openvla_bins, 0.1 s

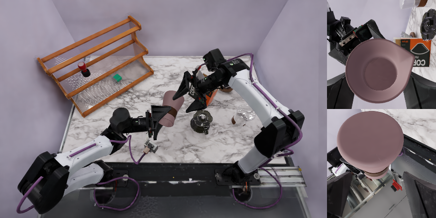R 76 -25 697, -79 38 48, 62 56 55, 89. L 18 22 701, 99 -8 6, -1 50 87, 68. Camera 852, 0 -49 -87

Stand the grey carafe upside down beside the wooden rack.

125 129 130 128 128 128 254 128 128 128 128 128 128 77
